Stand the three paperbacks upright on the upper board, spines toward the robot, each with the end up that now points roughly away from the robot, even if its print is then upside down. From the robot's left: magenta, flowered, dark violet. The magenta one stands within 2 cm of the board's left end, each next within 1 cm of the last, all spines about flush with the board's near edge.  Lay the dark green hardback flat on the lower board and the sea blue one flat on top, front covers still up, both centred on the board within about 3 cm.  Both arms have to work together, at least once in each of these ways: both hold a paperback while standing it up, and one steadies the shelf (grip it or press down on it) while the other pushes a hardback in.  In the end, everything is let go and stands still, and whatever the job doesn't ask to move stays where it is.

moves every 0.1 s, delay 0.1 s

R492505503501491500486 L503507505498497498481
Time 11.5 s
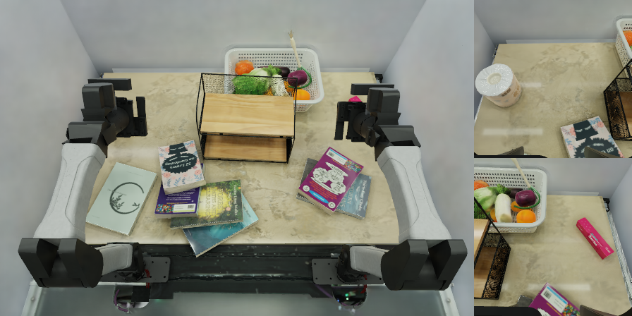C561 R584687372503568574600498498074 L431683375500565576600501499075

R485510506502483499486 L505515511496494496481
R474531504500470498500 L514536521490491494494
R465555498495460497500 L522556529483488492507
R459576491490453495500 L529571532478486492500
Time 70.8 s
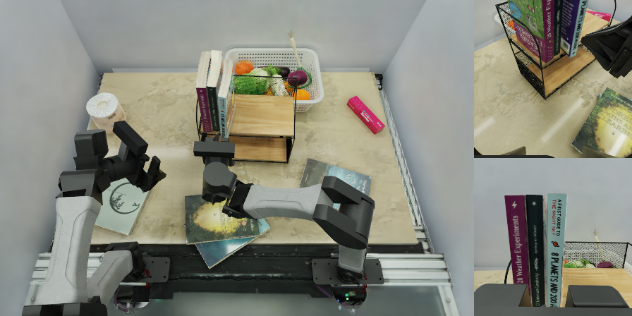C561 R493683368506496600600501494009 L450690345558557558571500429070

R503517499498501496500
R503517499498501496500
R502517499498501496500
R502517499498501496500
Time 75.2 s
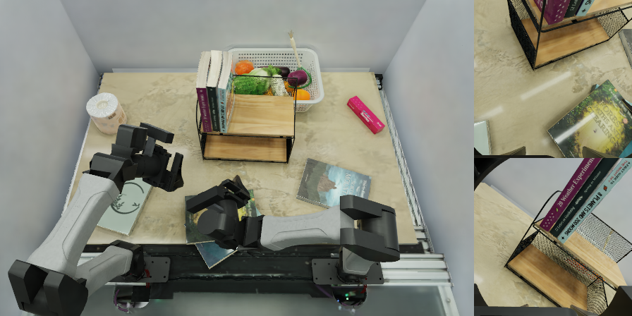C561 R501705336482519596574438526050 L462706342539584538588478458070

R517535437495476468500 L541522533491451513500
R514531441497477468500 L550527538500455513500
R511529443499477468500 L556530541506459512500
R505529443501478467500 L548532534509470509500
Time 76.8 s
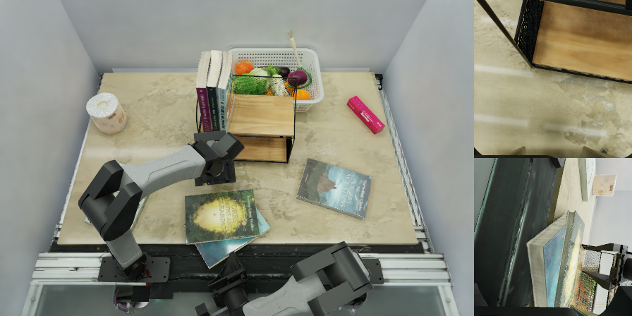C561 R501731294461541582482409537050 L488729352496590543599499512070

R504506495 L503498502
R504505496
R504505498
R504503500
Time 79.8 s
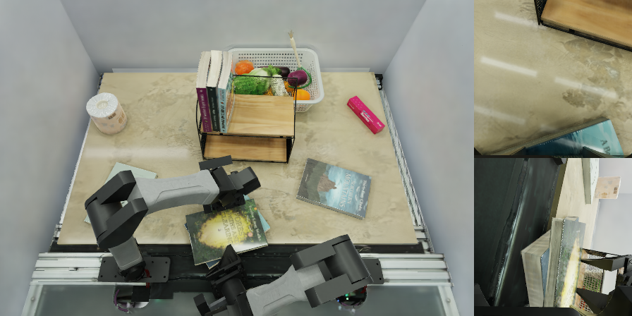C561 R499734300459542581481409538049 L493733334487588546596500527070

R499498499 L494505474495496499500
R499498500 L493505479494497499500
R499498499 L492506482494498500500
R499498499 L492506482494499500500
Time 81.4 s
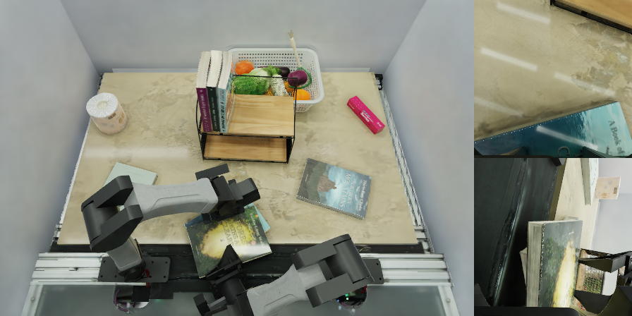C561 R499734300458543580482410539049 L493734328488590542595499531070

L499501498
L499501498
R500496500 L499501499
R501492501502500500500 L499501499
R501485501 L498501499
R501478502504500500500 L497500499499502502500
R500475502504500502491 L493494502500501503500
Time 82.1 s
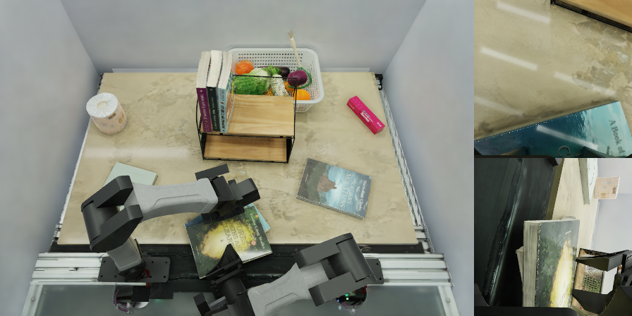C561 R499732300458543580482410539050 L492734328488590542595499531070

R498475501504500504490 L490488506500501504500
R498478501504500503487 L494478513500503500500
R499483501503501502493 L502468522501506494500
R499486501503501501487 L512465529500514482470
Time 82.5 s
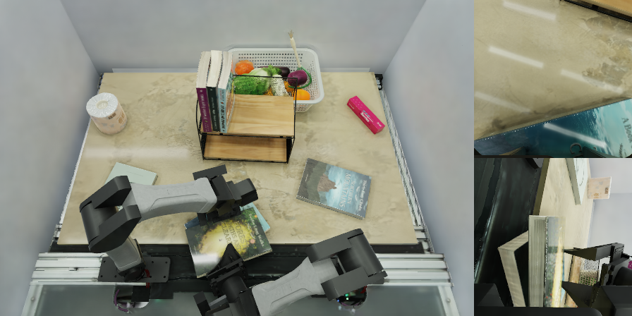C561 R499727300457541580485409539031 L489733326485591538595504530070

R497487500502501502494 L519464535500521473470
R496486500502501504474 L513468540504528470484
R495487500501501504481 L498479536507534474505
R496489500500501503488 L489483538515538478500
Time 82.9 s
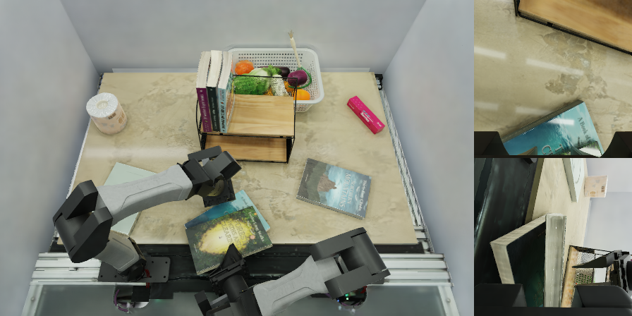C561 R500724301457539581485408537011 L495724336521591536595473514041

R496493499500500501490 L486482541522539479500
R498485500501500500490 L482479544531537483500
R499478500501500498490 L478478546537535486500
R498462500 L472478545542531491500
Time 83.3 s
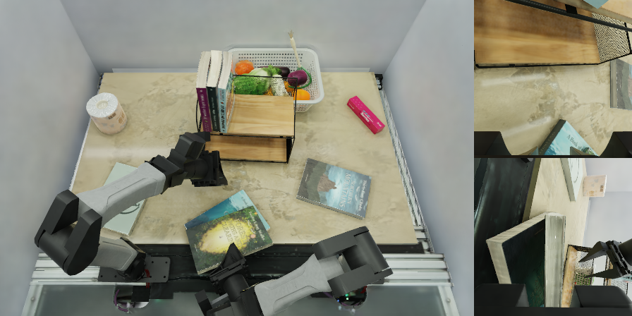C561 R501723301458540581483408536010 L492720349557572539582449475039

R493450498500500503490 L467478546545527494500
R488446506500503509490 L462478544548523498500
R486447516501506512490 L459477542549520501500
R494463540504512509490 L456481537546516505500
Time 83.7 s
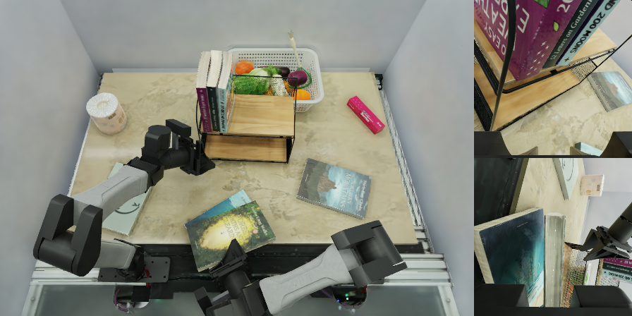C561 R501710303459542581485409539010 L481713364578541548562463431039

R503477560506517506490 L454485533543511507500
R511486574507521502490 L460494526532506507500
R520492580508522498490 L467502519521501507500
R524497569508520494490 L478503514512498506500
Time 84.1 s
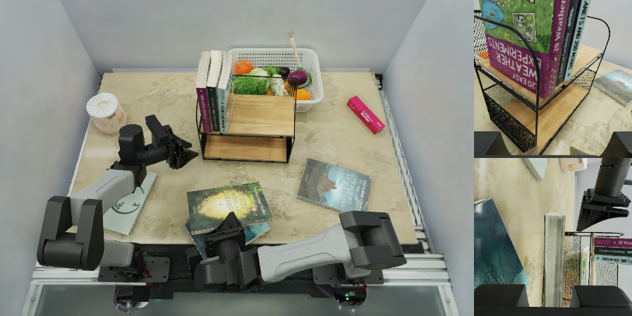C561 R502707325474538589504408540010 L470710370583525549553491416039

R525501557507517491490 L484500514508496504500
R517503533505510491490 L486498515506495504500
R510505517504506491490 L486499516505493504500
R506504506504503492490 L485500516504492504500
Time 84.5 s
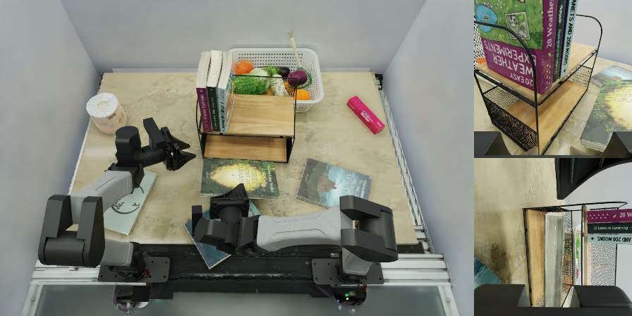C561 R507706339488536592507408537010 L470710370585524547550495414039

R503503502504501494490 L485500517504492503500
R503502502504502495490 L487500515503492503500
R504502501503502494490 L491500512502494503500
R504502501503502494490 L494498508502496502500
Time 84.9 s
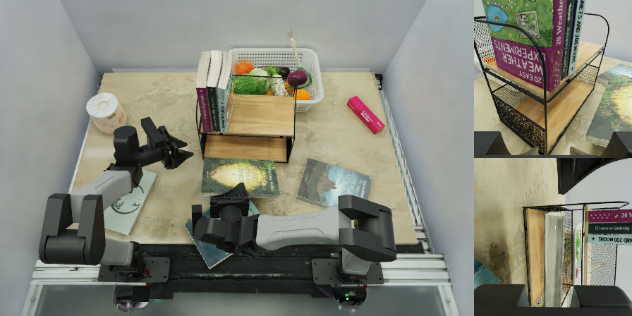C561 R507706340488536592506407537010 L467711372582524551553497416039

R503502501503502495490 L496497506
R502501501503502497490 L498497504
R501499501503501498490 L500496503
R501498501 L501496502
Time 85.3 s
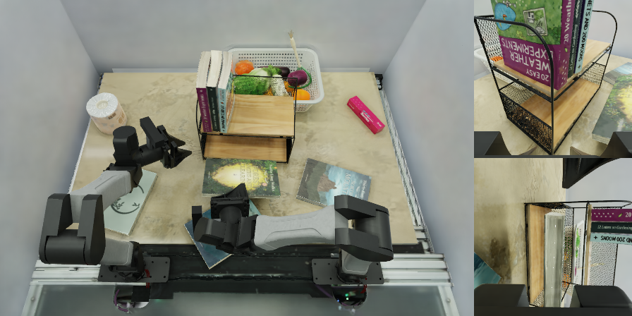C561 R508707340491535593503407535010 L466711373580525554556499417039

L501496502
L501496502
L501497501
hold
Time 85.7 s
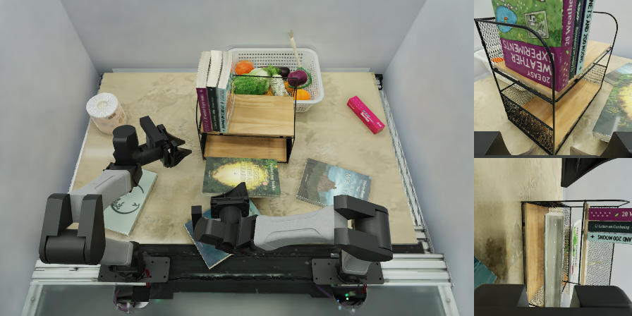C561 R508707340491534594503406534010 L466711374580525554556499417039

hold
hold
hold
hold
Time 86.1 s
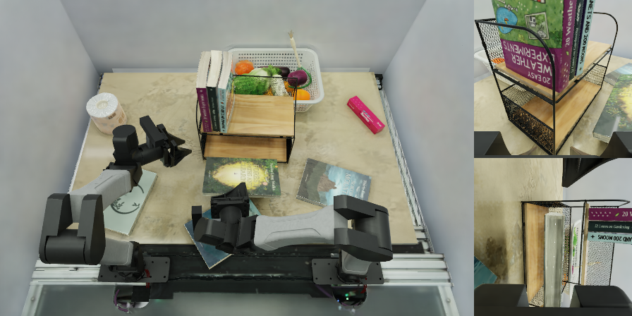C561 R508707340491534594502406534010 L466711374580525554556499417039

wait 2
R499501501 L503500504500500500500
R499501502 L506499508501499500500
R500503504 L513502514
R501505507500501499490 L520505517500497499500
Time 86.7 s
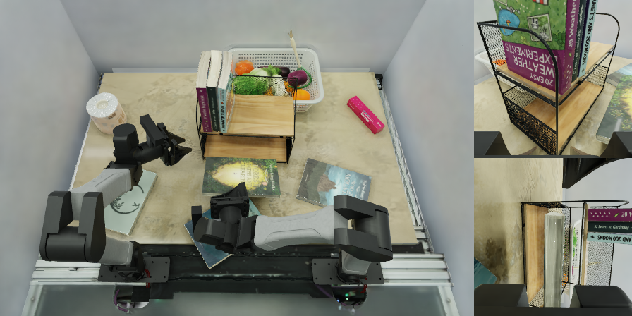C561 R508707341490533594503406534010 L466710376580524555556501417039

R503506509 L526509516498498499500
R505507511500502498490 L526512515496497499500
R505507511500502497490 L520511511495498500500
R504507511499501497490 L515509508496498500500
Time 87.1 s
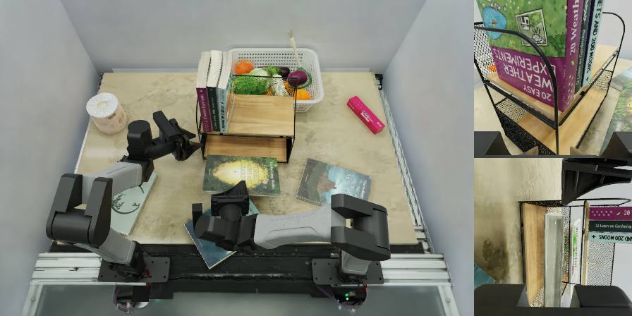C561 R508708343492532594504406533010 L475712381581523554555502417039

R501508515 L508505505497498500461
R498509519499499499490 L505504502498498500461
R498512527 L502502501498498499476
R499515532499498496490 L501502501
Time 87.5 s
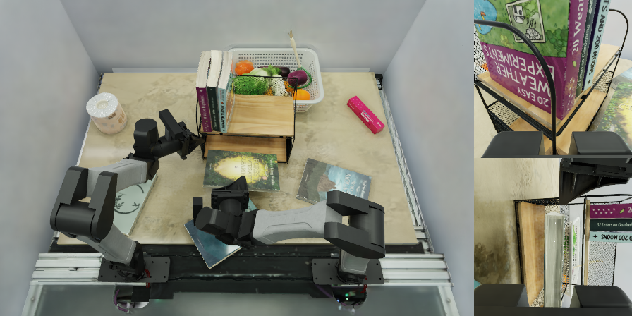C561 R508710348493531595507405531010 L477714382581524553555499417003

R501518536498498494490 L500502500
R501520538497497493490 L499501500
R500521538497496493490 L498500499
R498520538497496495490 L497500499
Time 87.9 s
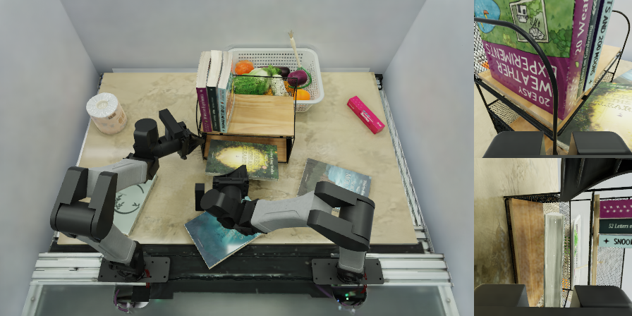C561 R510715361496529595507405530010 L477714382581524554556498417003

R498519536497495495490 L497500499
R497518535497495496490 L498500499
R494513533497495498490 L499500498
R492510531498496499490 L499500498
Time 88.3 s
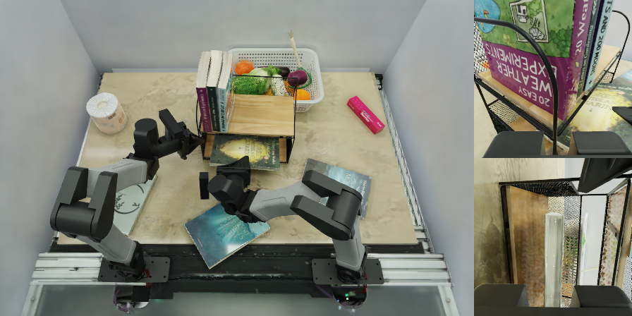C561 R513722372498532595501405532010 L477714382581524554556498417003

R488506531499496501490 L498500499
R485501532500496503490 L498500499
R486500531500496504490 L498500499
R487501529500496504490 L498500499
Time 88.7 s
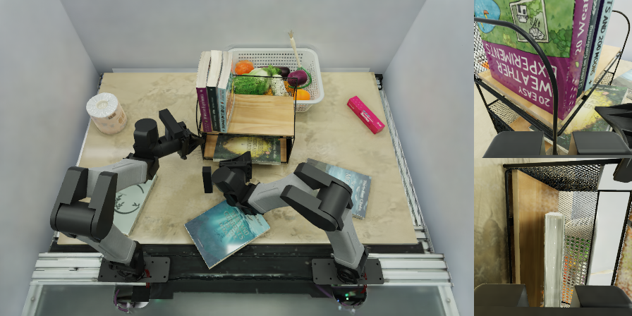C561 R514727379499533594499406533010 L477714382581524554556498417003

R489504523497496503540 L499500499
R489506517495496502540
R489508510491496502534
R488508506489496503512
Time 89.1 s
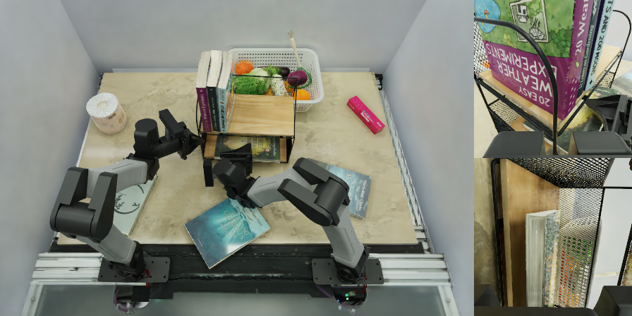C561 R515729383501537593495407537053 L477714382580524554556498417003

R487507500488496506500 L500500498
R486504496488497508500 L500500498
R486506491487497509500 L500500498
R485509487486496510500
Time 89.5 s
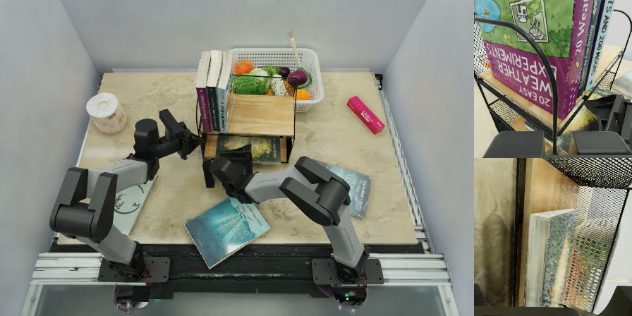C561 R516731382503546589492411546049 L477714382580524555557499418003

R485510486487496510500
R484509486489497510500
R483498485493498511500
R484493482495499510500
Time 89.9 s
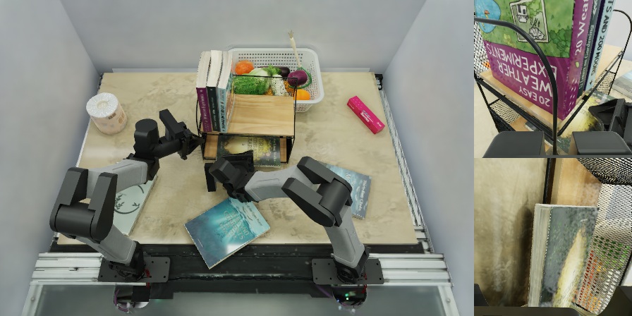C561 R517735378505556583492417556049 L477714382580524555557499418003

R482490477497501510500
R482487476500503510500
R480485480502504511500
R476484485503504512500
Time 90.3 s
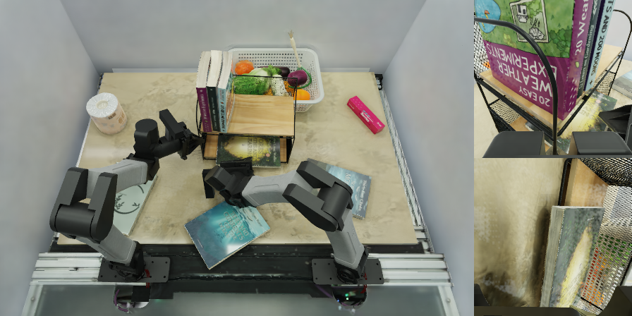C561 R516734371507557582491418557049 L477714382580524555557499418003

R476486491502502513500
R478489495501500512500
R484491500500500510500
R487491501499500509500
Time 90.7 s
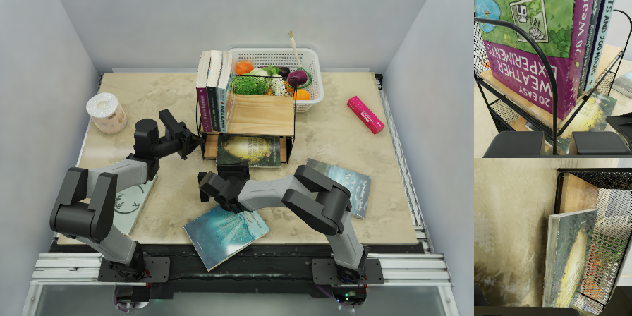C561 R513733368507555583496417555048 L477714382580524555557499418003

R486491501499500509500
R486491501499500508500
R487492501499499507500
R491496500499498505500
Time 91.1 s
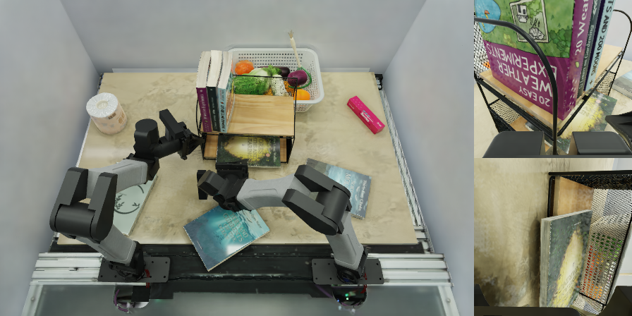C561 R511731369506554584500416554048 L477714382580524555557499418003

R494498499498498503500
R496499499
R497499499
hold
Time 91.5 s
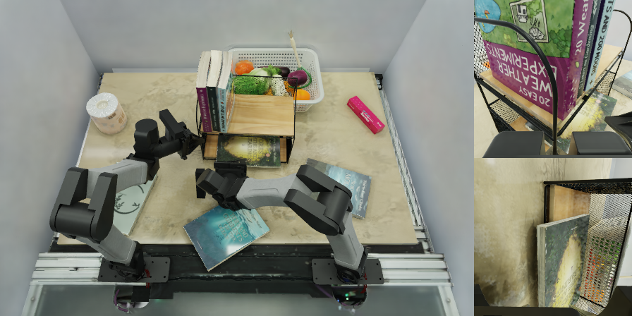C561 R510731369503556583501417556048 L477714382580524555557499418003

hold
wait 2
R501499503
R502499506501499500500
R505499512
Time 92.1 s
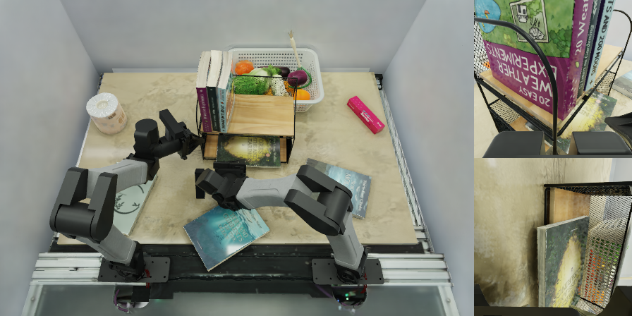C561 R510731368502556583502417556048 L477714382580524555557499418003

R510500516
R515503520500500497500
R518505522499501495500
R516507521498500495500
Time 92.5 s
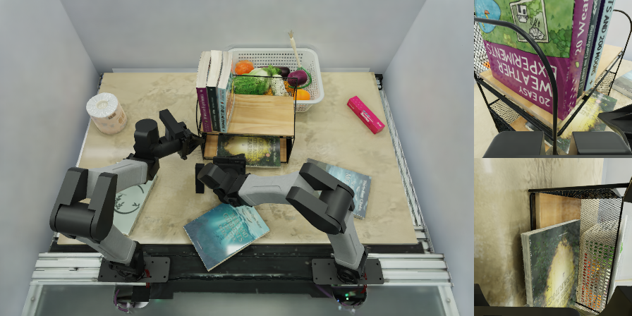C561 R510729374500554584504416554048 L477714382580524555557499418003

R511508521498500495500
R510509522498500496500
R510510521499501497500
R509514514498501496500
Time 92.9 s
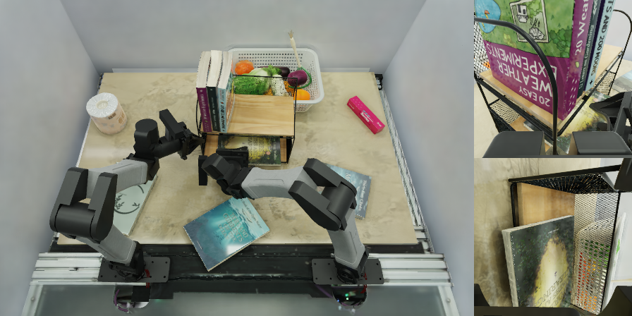C561 R512727380500554584505416553049 L477714382580524555557499418003

R507516507498500495500
R506517505497500495500
R507518504497500495500
R507518504498501495500
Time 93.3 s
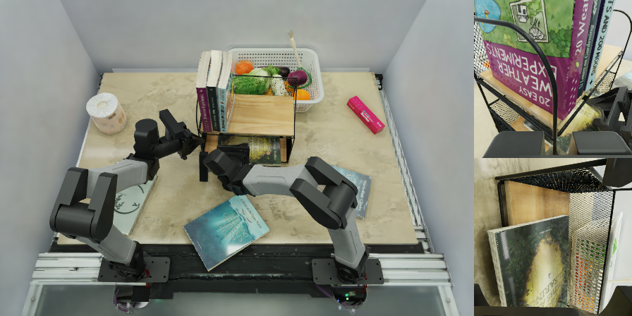C561 R512726381500553584505416553049 L477714382580524555557499418003

R507518503498501495500
R508518504498501495500
R507516503498501495500
R505510502499501497500
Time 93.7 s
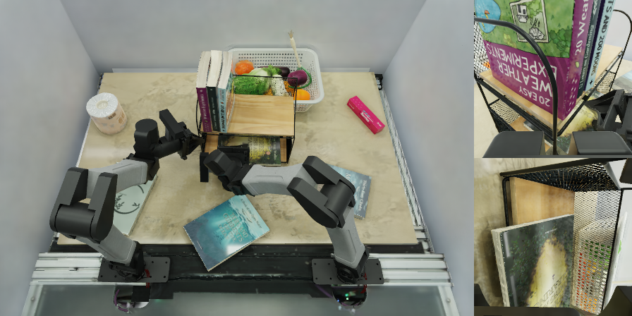C561 R512728381501554584503416554048 L477714382580524555557499418003

R505509501
R505509500
R505509499
R505509499
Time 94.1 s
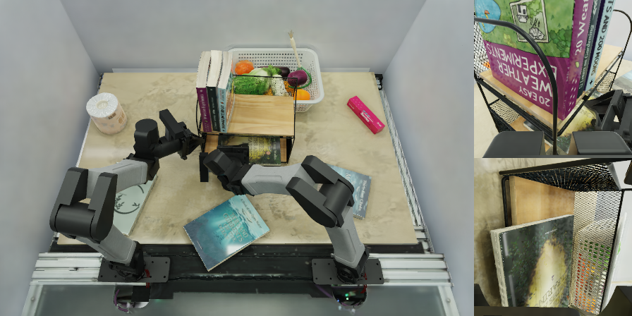C561 R512728382502554584502416554048 L477714382580524555557499418003

R506506498498501498500
R507504496497501497500
R508497491497501498500
R508491487498502499500
R506488479
R503484473
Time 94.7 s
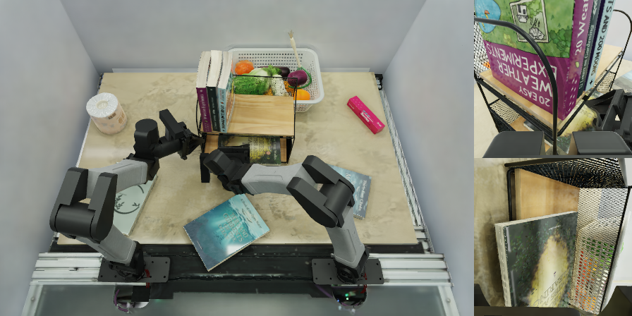C561 R514728380505556582499418557048 L477714382580524555557499418003

R499482473501501503500
R496481474503500504500
R498482481504500504500
R502484486503501503500
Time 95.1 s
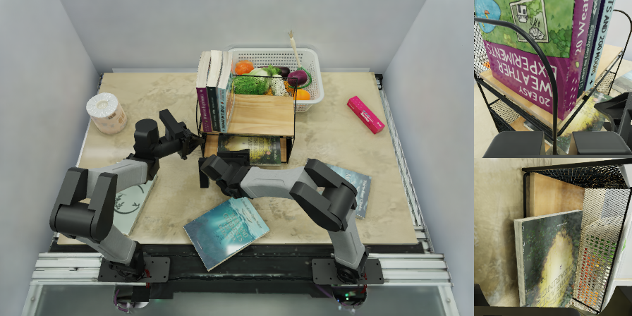C561 R513727375504558582499418558048 L477714382580524555557499418003

R505486489503501502500
R504486491503501502500
R504485491503501503500
R503485491503501503500
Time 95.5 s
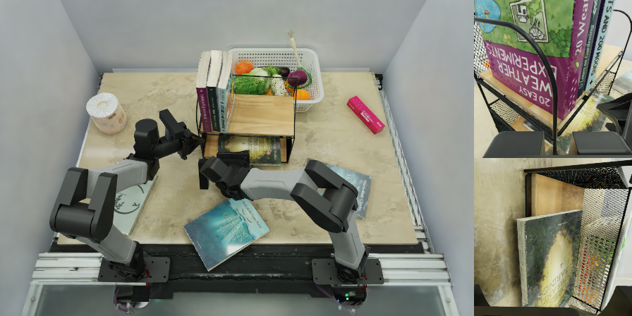C561 R513727374504557582500418557048 L477714382580524555557499418003

R501487493503500502500
R501492496
R502499498
R502502499
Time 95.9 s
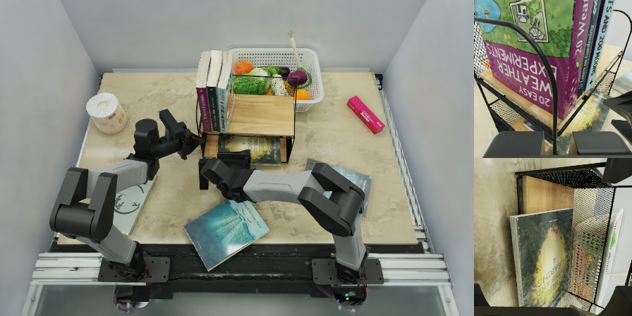C561 R513723372503555583502417555048 L477714382580524555557499418003

hold
hold
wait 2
R498503502500500501500
R497505503500500502500
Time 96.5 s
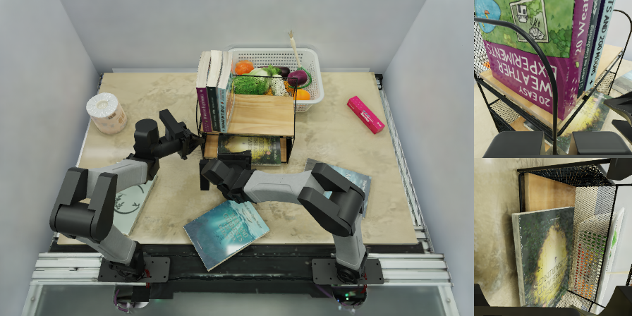C561 R514723372504555583502416555048 L477714382580524555557499418003

R498514504
R499524504
R503529502498500497500
R506534500496500494500
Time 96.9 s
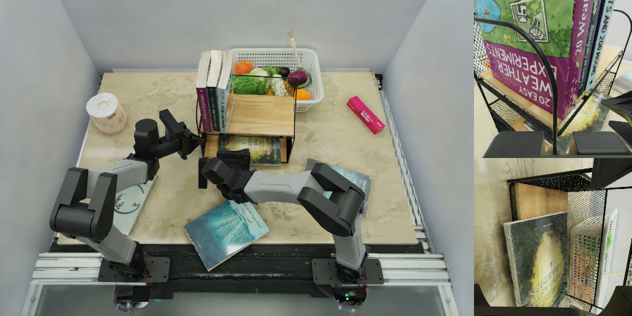C561 R512723373500552585506415552048 L477714382580524555557499418003

R507530499495500493500
R505523500496499495500
R503517501497499496500
R503517501497499496500
